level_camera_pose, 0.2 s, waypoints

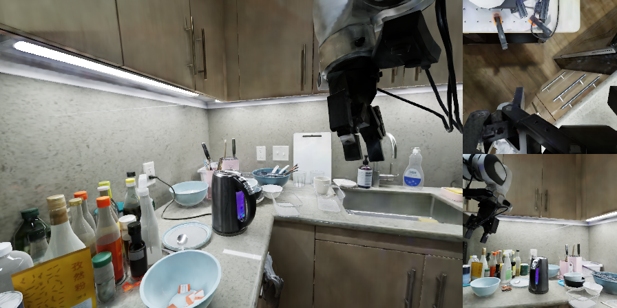R 219 65 298, 4 95 -31, -81 -15 -56, 88. Camera 426, -1 15 99, 100 4 0
R555516325504595469419485444088

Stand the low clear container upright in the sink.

R559523346500596472415485450088
